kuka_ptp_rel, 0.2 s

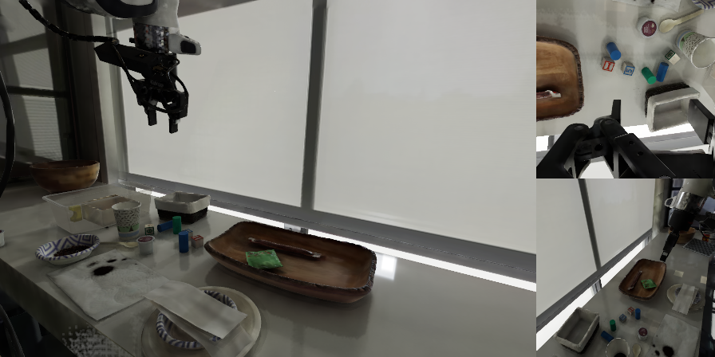R joints 9 -32 -4 -144 14 127 -8, 438 84 387, 22 27 -94, -12 96 25, 64. Camera 1 -468 407, 85 49 -21, 50 -86 3

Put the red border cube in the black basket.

PTP_REL {A1 -0.36, A2 5.14, A3 1.59, A4 1.14, A5 -1.10, A6 3.16, A7 3.34}
GRIP(52.4)
